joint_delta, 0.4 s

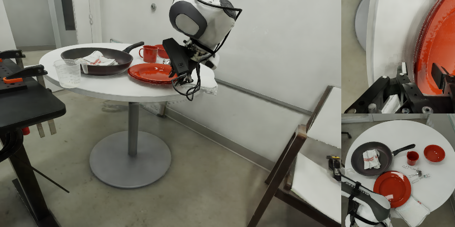R joints -39 65 2 -68 33 115 -42, 610 -318 38, 15 55 -82, 22 79 57, 41. Camera 26 -760 307, 69 51 -51, 65 -75 13

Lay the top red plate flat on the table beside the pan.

R499500500500500499497495
